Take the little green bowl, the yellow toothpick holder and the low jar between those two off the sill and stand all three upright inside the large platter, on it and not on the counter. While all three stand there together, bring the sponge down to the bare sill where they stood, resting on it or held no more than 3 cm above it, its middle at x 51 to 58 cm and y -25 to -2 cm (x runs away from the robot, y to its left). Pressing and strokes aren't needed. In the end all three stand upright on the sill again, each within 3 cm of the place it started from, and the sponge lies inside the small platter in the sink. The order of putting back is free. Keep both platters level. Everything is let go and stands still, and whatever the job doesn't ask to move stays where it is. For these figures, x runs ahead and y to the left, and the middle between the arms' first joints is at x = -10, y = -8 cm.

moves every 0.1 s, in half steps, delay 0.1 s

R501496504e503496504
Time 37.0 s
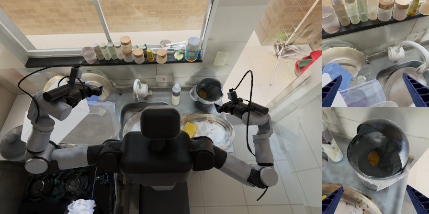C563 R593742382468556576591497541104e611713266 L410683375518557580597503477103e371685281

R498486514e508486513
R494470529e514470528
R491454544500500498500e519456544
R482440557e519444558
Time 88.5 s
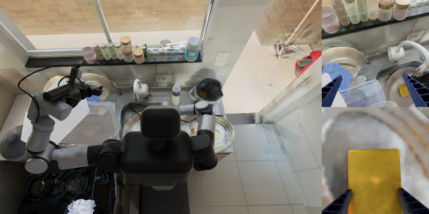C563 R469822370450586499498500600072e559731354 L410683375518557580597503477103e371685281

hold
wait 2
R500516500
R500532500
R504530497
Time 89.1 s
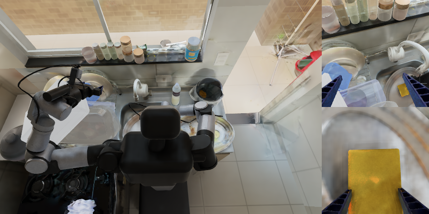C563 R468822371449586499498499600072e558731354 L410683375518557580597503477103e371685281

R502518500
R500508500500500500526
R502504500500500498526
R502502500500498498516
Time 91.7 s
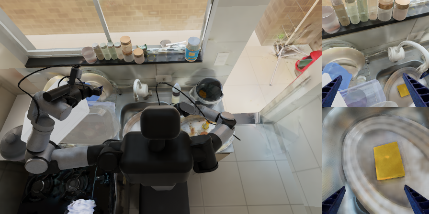C563 R492797366426565485506529596097e590733335 L410683375518557580597503477103e371685281

R598404493502504528500e574476418
R597400487508502525500e566466419
R592398482514500522500e559458422
R581398473517494520500e550450428
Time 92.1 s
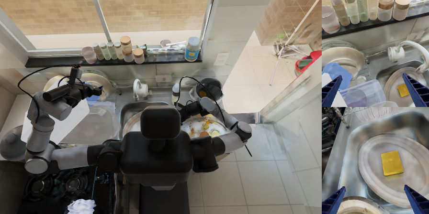C563 R512776364414549488501527596097e605728319 L410683375518557580597503477103e371685281

R568402467519492517500e539446439
R555408465518490513500e530444447
R543418463518488511500e522446458
R529430465516486510500e515452467
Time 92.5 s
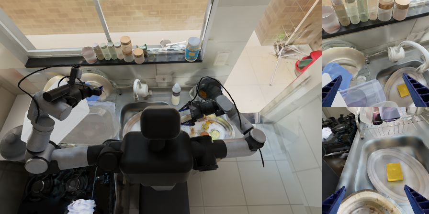C563 R525755357409539487492513599097e613717306 L410683375518557580597503477103e371685281

R519446469513488506500e511460478
R512460476511492504500e507470483
R508478485504494501500e503482491
R503492493e502492498
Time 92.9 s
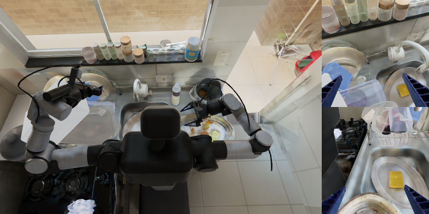C563 R528744351408536483483504599097e616710302 L410683375518557580597503477103e371685281

hold
hold
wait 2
R510506511500506502500e501504494
R538526535501518508500e501518478
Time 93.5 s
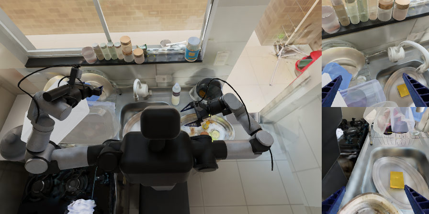C563 R529744351408536483483504599097e616709301 L410683375518557580597503477103e371685281

R580558559502536512500e500530460
R625592564500550510500e499536439
R665620546499560504500e495536426
R688634512497564496500e492528418
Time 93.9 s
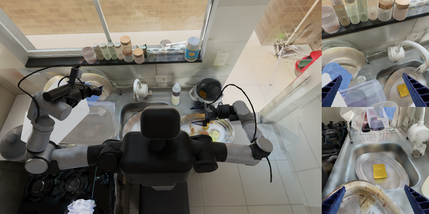C563 R548758362405529510510500599097e615715292 L410683375518557580597503477103e371685281

R688632473494560489500e490516421
R660608451494546485500e488508435
R603566458494528489500e492502459
R542526481497512494500e497500482
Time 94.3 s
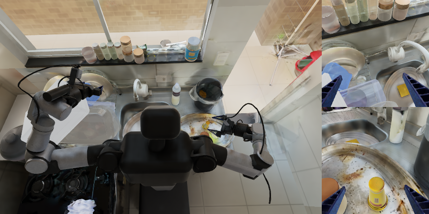C563 R580780358416535541543500590097e614718278 L410683375518557580597503477103e371685281

R508504497
hold
hold
hold
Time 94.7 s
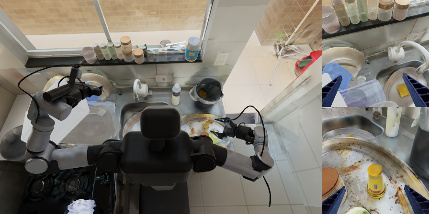C563 R585783356419537545548500588097e613718276 L410683375518557580597503477103e371685281

hold
R492504503500500500460
R485506508500500500460
R483506509500500500463
R485506508500500500482
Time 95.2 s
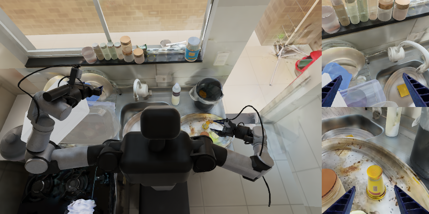C563 R584783356419538545548500588064e613719276 L410683375518557580597503477103e371685281

R487506506500500500493
R487506506
R479510509
R474512514
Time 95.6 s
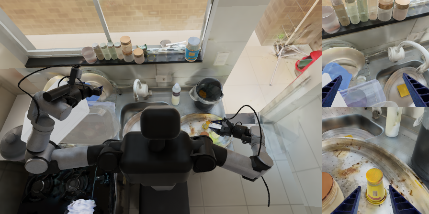C563 R581785358419538545549500587047e613719276 L410683375518557580597503477103e371685281

R476510512e502502512
R479508509
R489504506500498502476
R494500503500498502476
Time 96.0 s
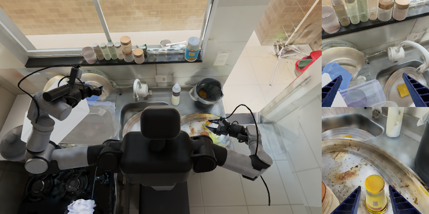C563 R577787360419538545548500588041e613720277 L410683375518557580597503477103e371685281

R500500500500500500487
R500500498500500500491
R500500500500500500491
R500500500500500500491
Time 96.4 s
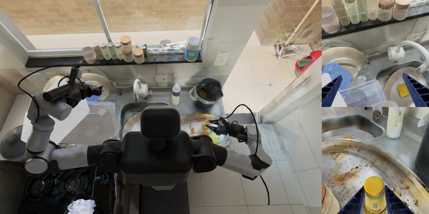C563 R576787361419537545548500588033e613721278 L410683375518557580597503477103e371685281

R500478500
R500454500
R500466502
R500492500
R500500498
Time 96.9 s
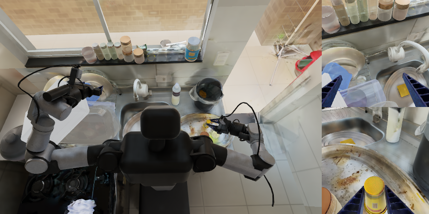C563 R576781361419537545548500588033e614716277 L410683375518557580597503477103e371685281

hold
hold
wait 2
R477472512
R457444521
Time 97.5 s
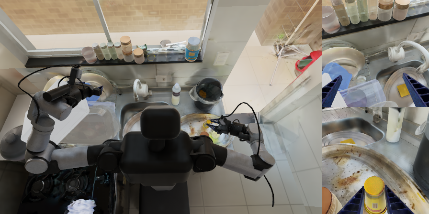C563 R576780361419537545548500587033e614715277 L410683375518557580597503477103e371685281

R436428528500500500490
R428428529500502500490
R420428531
R418432533500502500490
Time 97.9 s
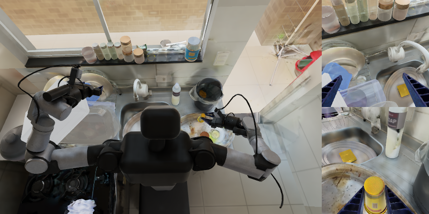C563 R563766368420537547550500586033e615706276 L410683375518557580597503477103e371685281

R414434533
R414438531502500500490
R414440533502502500490
R412440534
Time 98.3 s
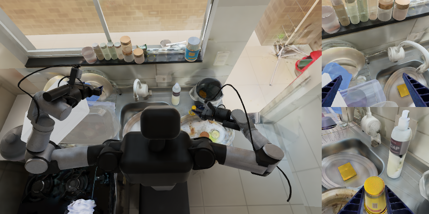C563 R546753376421537549553500585033e616698282 L410683375518557580597503477103e371685281

R412440534500500500490
R413440538502502500490
R415440539
R417438541502500498490
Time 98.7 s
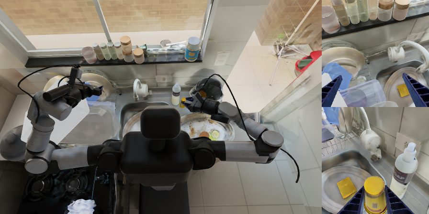C563 R529741384422537551555501583033e615687295 L410683375518557580597503477103e371685281

R422436546502502498490
R422436548
R429436553502502500490
R432432557
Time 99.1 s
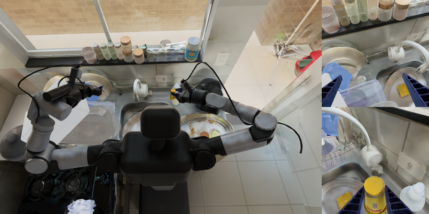C563 R514730392423538552556501583033e609676309 L410683375518557580597503477103e371685281

R437430562502502500490
R442430568504504499490
R448430571
R453428574502504500490
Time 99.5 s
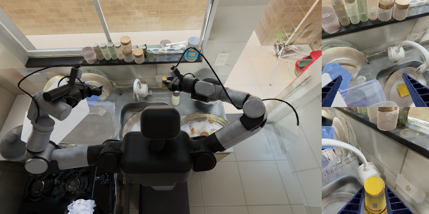C563 R499714407425538554558501581033e595663323 L410683375518557580597503477103e371685281

R460428579
R464428582502504500490
R471446577
R476462568
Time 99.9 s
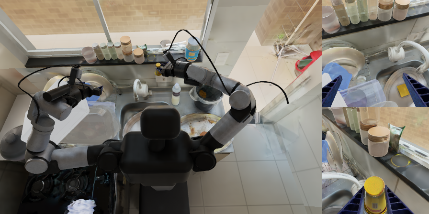C563 R490701422426538556560500580033e582657331 L410683375518557580597503477103e371685281

R479470564500504500490
R488480540
R484490541
R479496558
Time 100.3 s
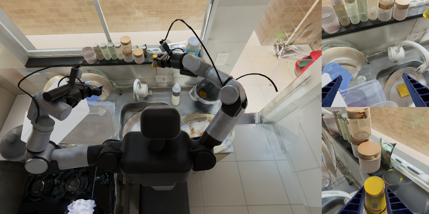C563 R486695433427537557562500579033e573658338 L410683375518557580597503477103e371685281

R479494558502502500490
R484500553
R482508551
R485512545
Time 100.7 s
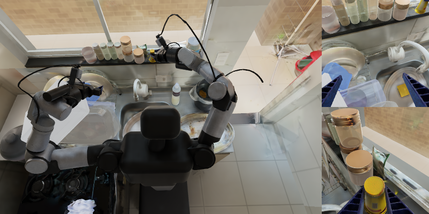C563 R482696444427537558562500579033e564662345 L410683375518557580597503477103e371685281

R489510536
R488516524
R485522519
R491520509
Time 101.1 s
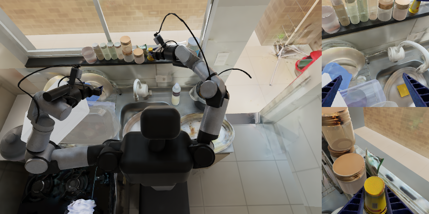C563 R479698450427537558562500578033e559667350 L410683375518557580597503477103e371685281

R499514504
R500506500500502500540
R500502500498502500540
R500500500500500500537
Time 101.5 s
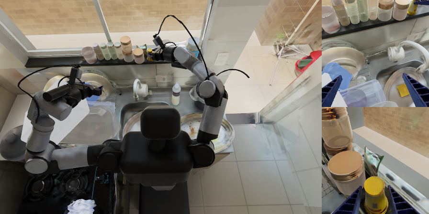C563 R478702451428537558563500578043e557669351 L410683375518557580597503477103e371685281

R500500500500500500517
R500500500500500500505
hold
hold
